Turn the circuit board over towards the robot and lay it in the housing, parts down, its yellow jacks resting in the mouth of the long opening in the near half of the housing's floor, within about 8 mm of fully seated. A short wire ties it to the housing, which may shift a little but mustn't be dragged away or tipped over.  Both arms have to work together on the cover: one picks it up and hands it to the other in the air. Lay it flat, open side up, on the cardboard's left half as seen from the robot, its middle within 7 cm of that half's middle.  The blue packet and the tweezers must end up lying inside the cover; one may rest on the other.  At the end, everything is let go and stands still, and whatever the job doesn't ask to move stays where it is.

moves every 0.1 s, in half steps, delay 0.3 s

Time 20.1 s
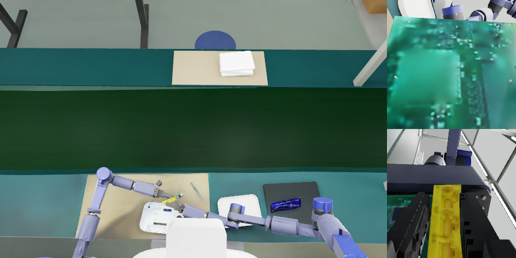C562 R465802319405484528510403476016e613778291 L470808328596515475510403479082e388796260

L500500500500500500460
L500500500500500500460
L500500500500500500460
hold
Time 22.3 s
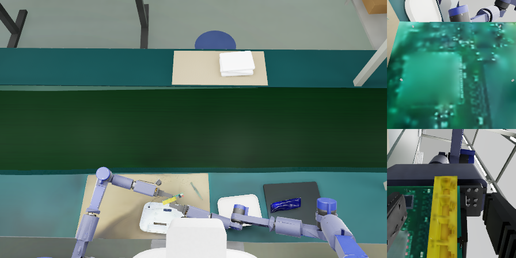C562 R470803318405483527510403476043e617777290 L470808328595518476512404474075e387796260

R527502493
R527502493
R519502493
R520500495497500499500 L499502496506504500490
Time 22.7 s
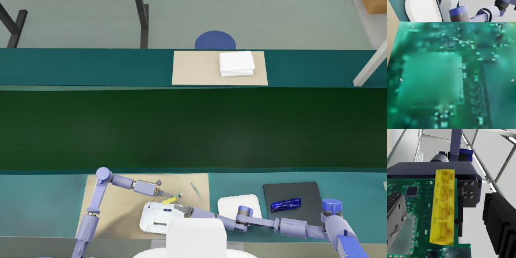C562 R475803316405483527510403476043e622776289 L470808328595518476512404474075e387796260

R526498495495500498500 L497504492511506502490
R528498495495502498500 L497506492514506504490
R526500495495502498500 L495506493513506502490
R524500496495500498500 L496504495511506502490
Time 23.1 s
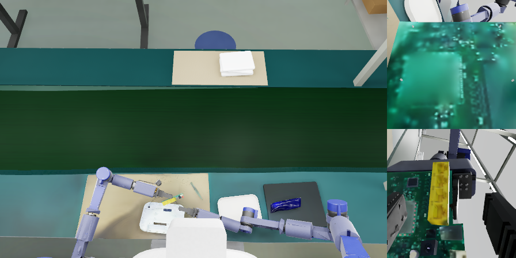C562 R480803315405484527510403477043e626775288 L470808327595519475512405471075e387796260

R520492504483502493500 L496508489520510504490
R519486512471504489500 L493512486529514505490
R513490508482504491500 L495508491518508504490
R510490509482504489509 L494508489518508504490
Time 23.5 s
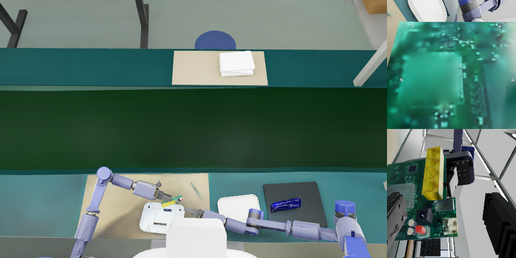C562 R485803314405488529507402482043e632773287 L469810326593524472511409460075e386796261

R513488512470504487509 L492514484529514505490
R515482512466504486510 L490516482532516506490
R515484514468506486507 L490514484530516507490
R510492509480504492500 L494508489518508504490
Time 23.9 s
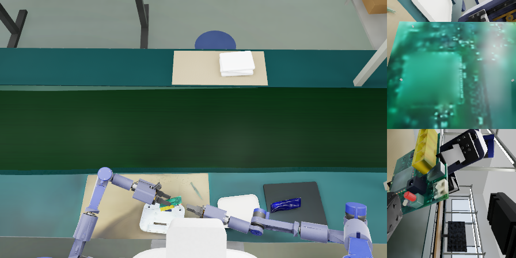C562 R488800316406502533498400501050e639772284 L468812323590532470510419443075e384795261

R508494506481502494506 L495508491516508503490
R511490507478502491506 L494512489523512505490
R511490507480504492500 L492512490521510505490
R510492511482504491507 L492510490517508505490
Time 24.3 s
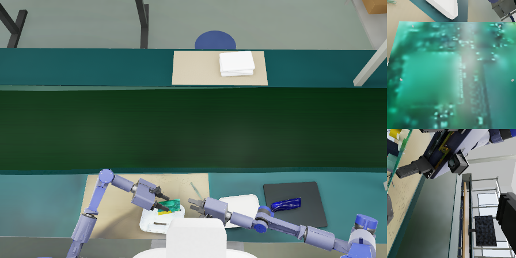C562 R490797319407517534490403520060e642776274 L466814320586541468506431428075e382795260

R507492508482504491507 L493510492518508502490
R507490508483504493500 L495510491518508502490
R506492504485502494500e492504507 L495510493514506504490
R506494504487502494506 L496508495511506502490
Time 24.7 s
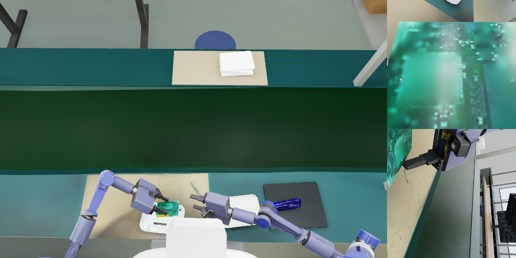C562 R493796321410528533484408536069e639782264 L464817318582549469502443418075e380795259

R506492504489502493506 L496506495511506502490
R504492505490500495500 L496506495511506502490
R504494505490500495500 L496506495511504502490
R504494505490502497500 L496506495509504501490
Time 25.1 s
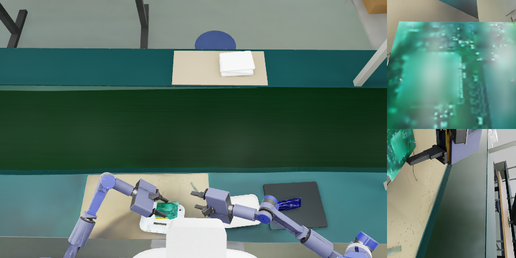C562 R494794322412536531481414547075e636784264 L464818317579553470499453412075e379795258

R504494505492502496500 L496506495507504502490
R503496503494502496500 L497504499507502502490
R501496504495500498507 L497504499507502502490
R501496504493500498507 L497504497507504502490
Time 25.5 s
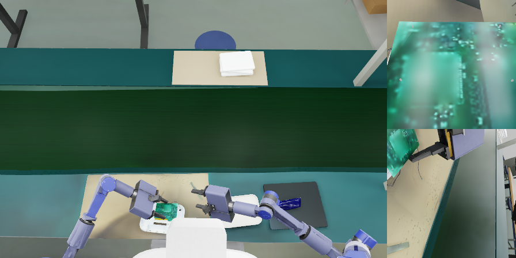C562 R495793323414542529478418553076e635784266 L463820316577557472496460409075e377795257

R503494503490502497500 L497504497509504501490
R503494503492502496500 L497506497509504501490
R504494505492502496500 L496506495507504502490
R503496503492500496500 L496504495507504502490
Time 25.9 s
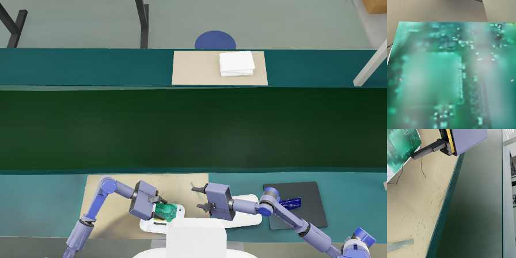C562 R496792323415545527477422558082e634783268 L462820315576559473494465407075e376795256

R503494503492500496500 L497504497509504501490
R504494505492502496500 L497506497509504501490
R501496504 L499504498
hold
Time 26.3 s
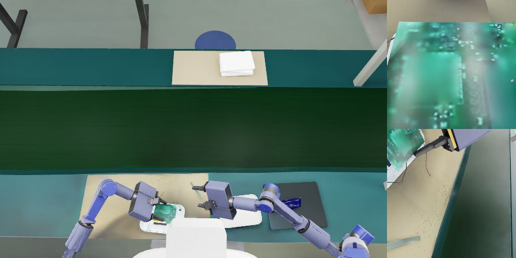C562 R496791324417549525475426563082e632783271 L461821314575561474491471405075e375794255

hold
hold
hold
hold
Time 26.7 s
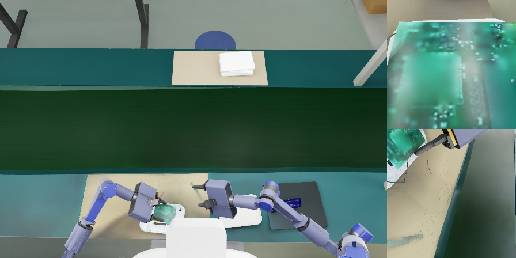C562 R497791325417551524474428565082e632783272 L461822314574563475490473404075e375794254

L499510496
L497522491
L497518492
L497516492
L497518492498500501490
L498514494
L499510496
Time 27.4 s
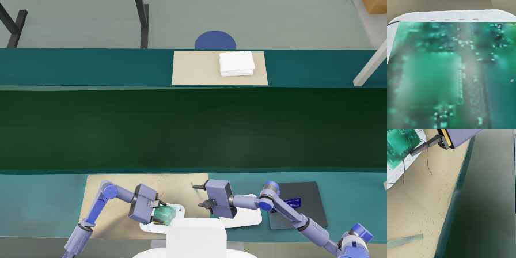C562 R497791325417551524474428565082e632783272 L461825313574563475490474404075e375795252

L499504498500500500514
L500500500500500500508
L500500500501500502505
hold
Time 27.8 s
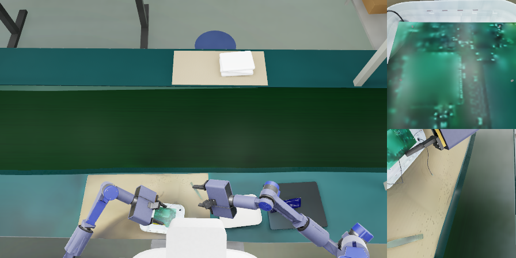C562 R497791325417551524474428565082e632783272 L461828312574562475490473404075e374795251

hold
hold
L507502502489500499500
L515504506479498501500
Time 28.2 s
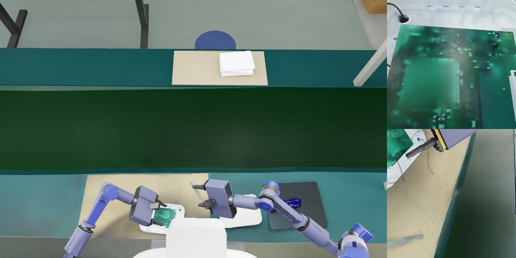C562 R497791325417551524474428565082e632783272 L461828312573563475490473404083e375795251

L517504507479498501500
L519504506479500501500
L510500499487500500500
L501496491
L498496488
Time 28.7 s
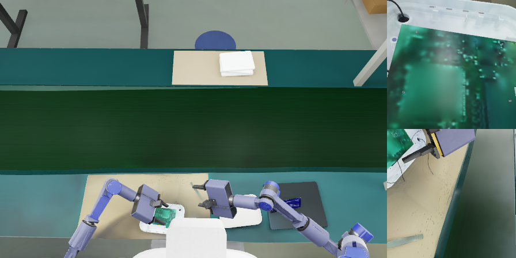C562 R497791325417551524474428565082e632783272 L463829312573560467492460409083e377795255

L500496487
L500498500
L500500513
L496490512503500501500
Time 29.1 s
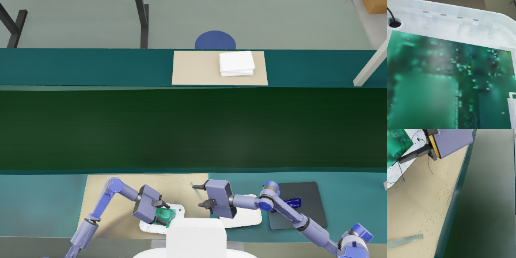C562 R497791325417551524474428565082e632783272 L464828311574558465491457410083e378795257

L489480506
L488476502504500499500
L485476501506500498500
L485476501
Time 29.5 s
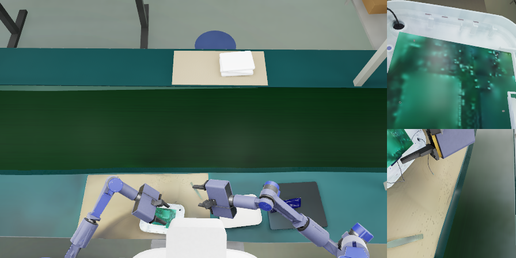C562 R497791325417551524474428565082e632783272 L463827312573558465492457410083e378795257

L486476503504500501500
L486476503
L490482501503500501500
L488484502506500500500
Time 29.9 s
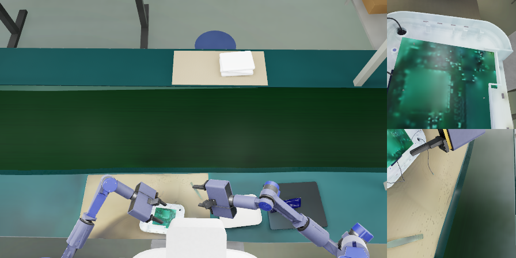C562 R497791325417551524474428565082e632783272 L460822312574559467491460409083e376794257

L482482504508500499500
L480480505508500499500
L482480502508500499500
L482480502508500499500
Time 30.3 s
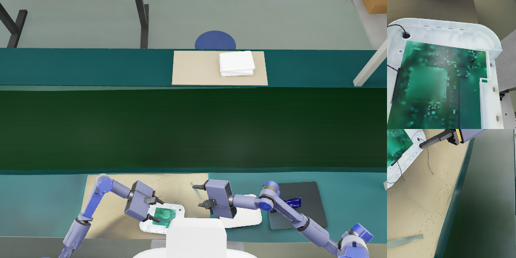C562 R497791325417551524474428565082e632783272 L457817313574560470491464407083e374794257

L482480504508500499500
L482482504506500500500
L484484501506500500500
L492492501
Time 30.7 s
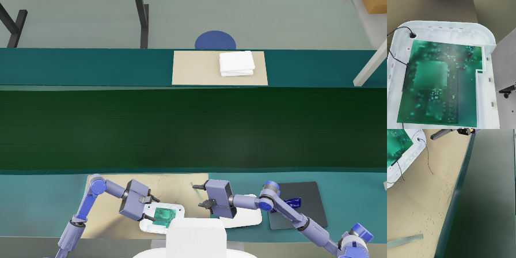C562 R497791325417551524474428565082e632783272 L453813314574561473491470405083e371793256

hold
hold
hold
R504502499496500499500e503498503
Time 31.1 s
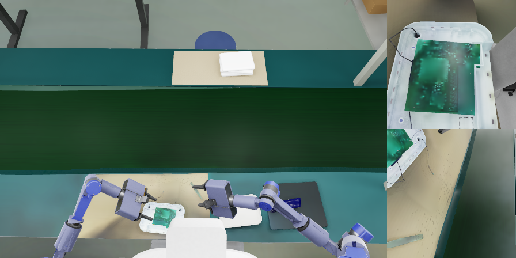C562 R497791325417551524474428565082e632783273 L451810314575562476491473404083e369793255

R515508495487502494500e509490514
R533516493476504487500e518478528
R550520491468508481500e524468538
R566522490462512477500e530460545
R580520487459514472500e533452548
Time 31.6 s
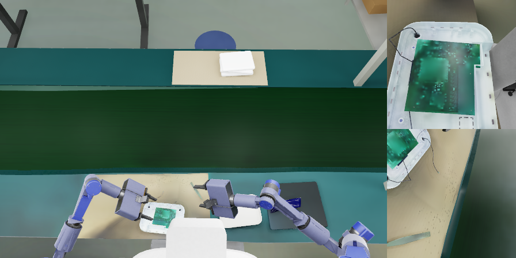C562 R499792324419555521473434570082e633781275 L451810314575562476491473404083e369793255

R593514489459520468500e534446550
R602506488462524464500e535444545
R602500490467524465500e531444540
R597494492472524467500e529448534
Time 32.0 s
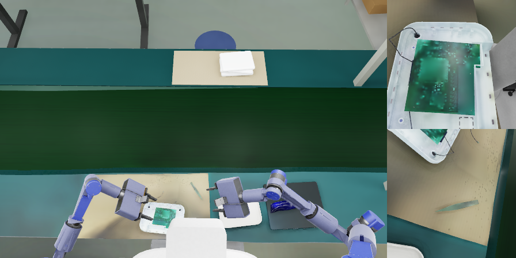C562 R514796321433574509473464589082e639772284 L451810314575562476491473404083e369793255

R587490493478522472500e524454526
R568490493484518478500e519466519
R539494497493510486500e510480511
R513496500e504492505
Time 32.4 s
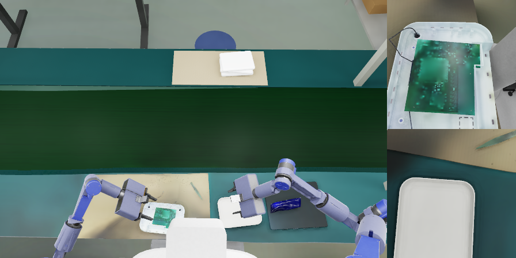C562 R535796319455589499486494599082e645761292 L451810314575562476491473404083e369793255

hold
hold
hold
hold
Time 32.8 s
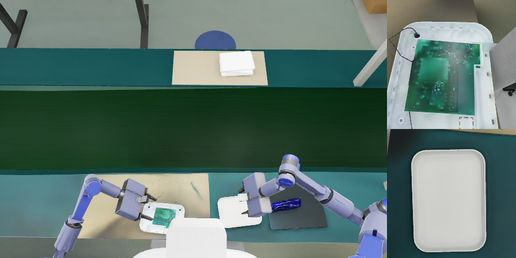C562 R543795318463593497492500600082e648757294 L451810314575562476491473404083e369793255

R514502504e512496492
R553506511499496498500e538486476
R598510521500494494500e564472459
R632508526501492489500e581456447
R652500523501490489500e588444438
R655492518501490489500e586436432
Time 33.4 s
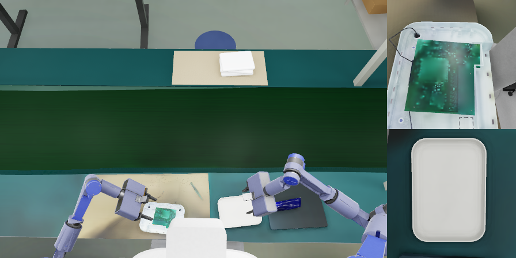C562 R550796320464593496489500599082e653754291 L451810314575562476491473404083e369793255

R642484512501490489500e573434437
R612482506502492493500e554444449
R568488502502496495500e534462465
R525496500e511486488
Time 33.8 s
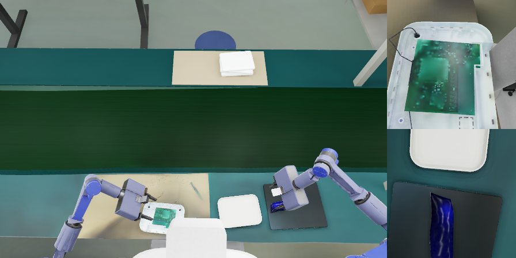C562 R581795324472596494480500598082e670743279 L451810314575562476491473404083e369793255

R504498501
hold
hold
hold
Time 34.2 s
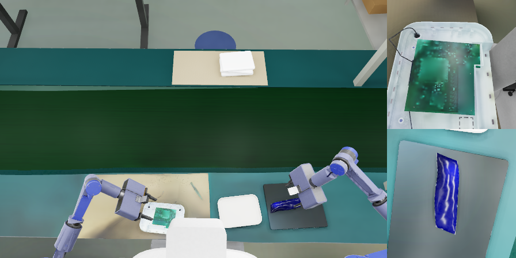C562 R594793325475597494478500597082e677737272 L451810314575562476491473404083e369793255

R505542507499502503500e500512487
R521636512499508504500e500534462
R546710497500510500500e499546441
R548678479499506496500e498536452
R521578482e497516480
R502514495
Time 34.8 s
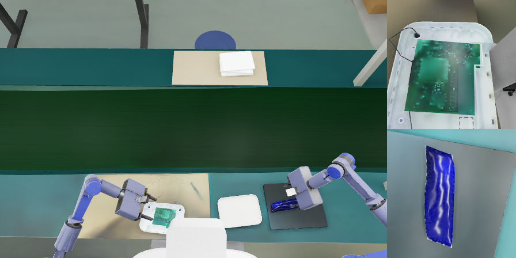C562 R597812327473596496480499598082e677740268 L451810314575562476491473404083e369793255

hold
hold
hold
R498512501500500500494
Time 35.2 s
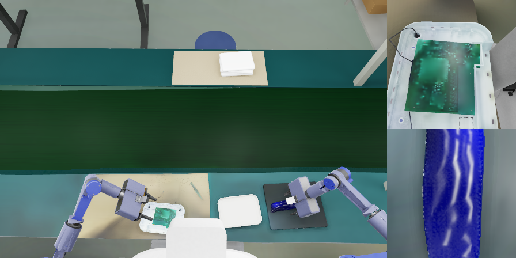C562 R602829324475597495482500598082e676744262 L451810314575562476491473404083e369793255

R497524503500500500494
R497520503500500500493
R498520501500500500495
R498524501
R498516501
R499510498
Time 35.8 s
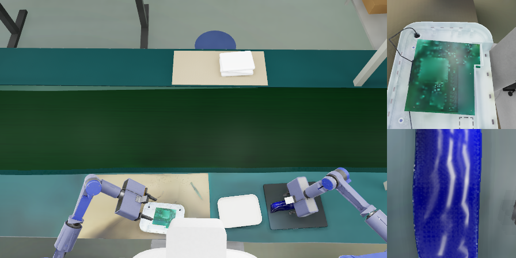C562 R601832325474597495482500598075e675746262 L451810314575562476491473404083e369793255

R499510498
R500506500500500500494
R500502500500500500494
R500500500500500500489
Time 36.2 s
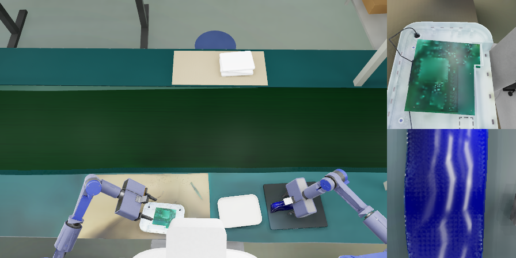C562 R601835325474597495482500598074e674748262 L451810314575562476491473404083e369793255

R500500500500500500489
R500500500500500500489
R500500500500500500489
R500500500500500500489
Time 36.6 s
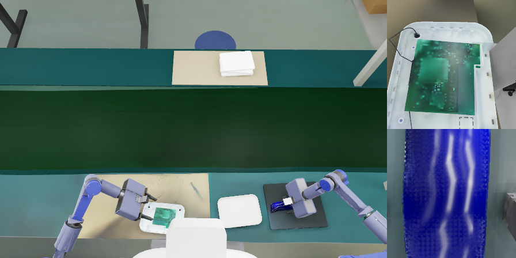C562 R601836325474597495482500598063e674748262 L451810314575562476491473404083e369793255

R500500500500500500489
R500500500500500500489
R500500500500500500489
R500500500500500500489
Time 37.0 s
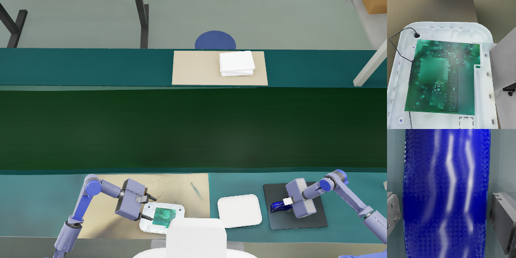C562 R601836325474597495482500598048e674748262 L451810314575562476491473404083e369793255

R500500500500500500494
R500500500500500500494
R500488500500500500494
R500476500500500500504
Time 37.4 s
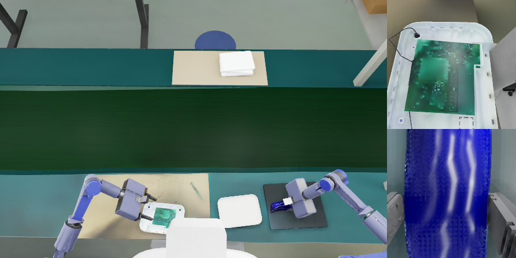C562 R601836325474597495482500598045e674748262 L451810314575562476491473404083e369793255

R500472500
R500472500
R501472502
R501472502
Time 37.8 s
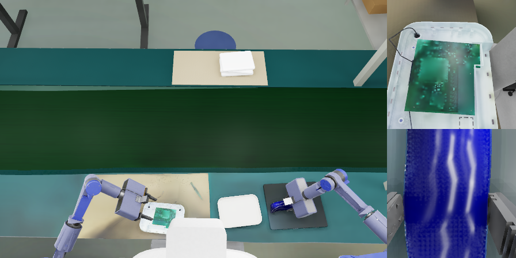C562 R601833324474597495482500598045e675747262 L451810314575562476491473404083e369793255

R500472500
R502478499
R503490501
hold
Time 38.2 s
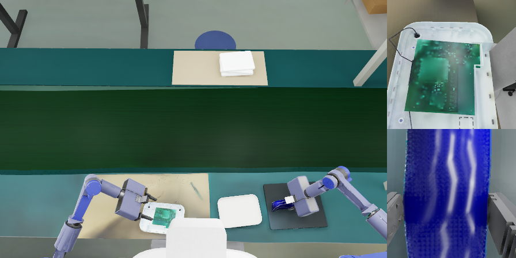C562 R601827324474597495482500598045e676745263 L451810314575562476491473404083e369793255

hold
hold
R484504497497500499500e492512507
R445514487496502499500e473540520
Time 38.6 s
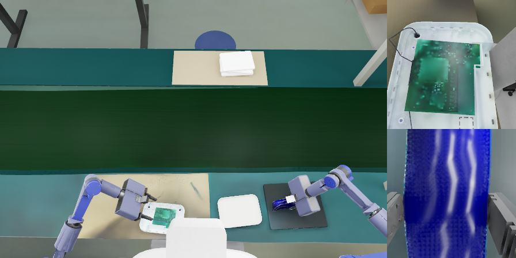C562 R601825324474597495482500598045e676744264 L451810314575562476491473404083e369793255

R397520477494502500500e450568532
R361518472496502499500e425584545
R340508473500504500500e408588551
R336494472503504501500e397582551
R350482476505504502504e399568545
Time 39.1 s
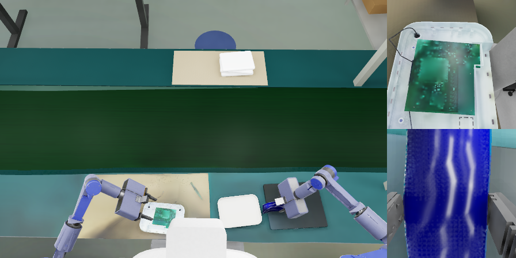C562 R586828321475597492485504599045e668753268 L451810314575562476491473404083e369793255

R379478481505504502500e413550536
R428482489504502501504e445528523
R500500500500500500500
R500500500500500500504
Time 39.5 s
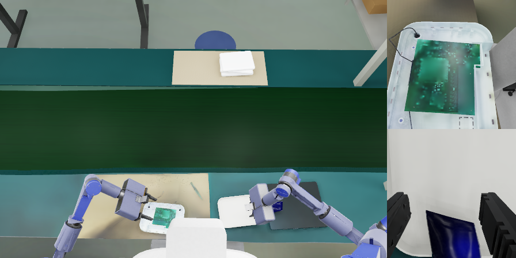C562 R553826316474597495489502599038e650769278 L451810314575562476491473404083e369793255

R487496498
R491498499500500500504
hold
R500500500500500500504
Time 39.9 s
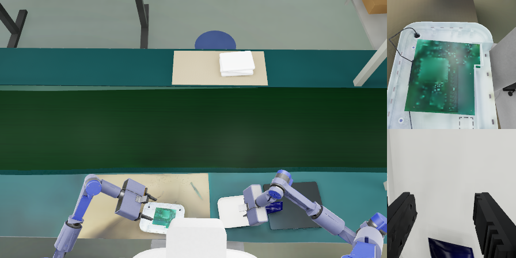C562 R548825315474597497490501599031e644771280 L451810314575562476491473404083e369793255

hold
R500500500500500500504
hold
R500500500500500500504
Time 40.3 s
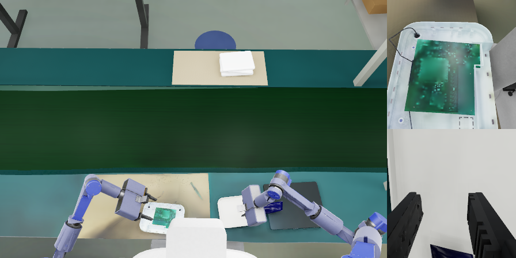C562 R548825315474597497490501599024e643772280 L451810314575562476491473404083e369793255

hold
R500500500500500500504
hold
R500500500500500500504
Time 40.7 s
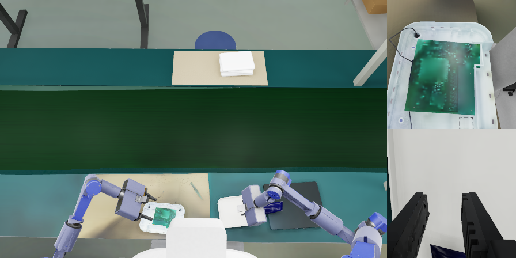C562 R548825315474597497490501599018e643772280 L451810314575562476491473404083e369793255

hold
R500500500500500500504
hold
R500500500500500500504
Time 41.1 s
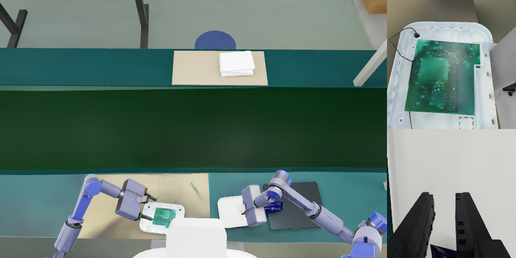C562 R548825315474597497490501599011e643772280 L451810314575562476491473404083e369793255

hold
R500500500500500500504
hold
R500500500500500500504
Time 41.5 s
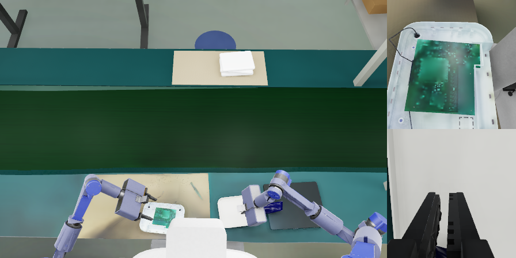C562 R548825315474597497490501599004e643772280 L451810314575562476491473404083e369793255

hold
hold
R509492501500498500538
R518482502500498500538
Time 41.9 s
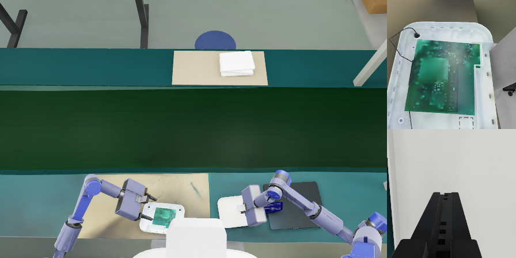C562 R548825315474597497490501599000e644771280 L451810314575562476491473404083e369793255

R520480504500500500527
R520482504500500500510
R520480504
R520480502
R516484503500498500500
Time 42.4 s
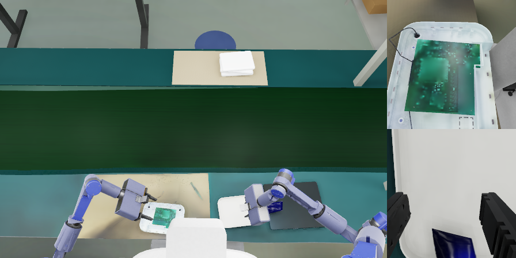C562 R551822315474597496489501599039e646769281 L451810314575562476491473404083e369793255

R516484503500498500508
R518482504502498499508
R520482504
R520482504
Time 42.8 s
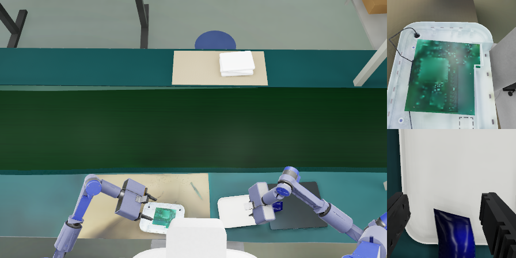C562 R554818315474597496489501599039e649767281 L451810314575562476491473404083e369793255

R520480504
R520480504500498500500
R516484503
R516484503500500500509
